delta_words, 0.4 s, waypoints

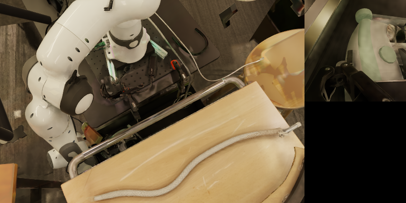R -179 1276 238, 69 61 38, 68 -40 -61, 70. Camera 1514, 0 95 33, 100 0 0

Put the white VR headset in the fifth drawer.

R right 1 up 1 tipright 1 open 14
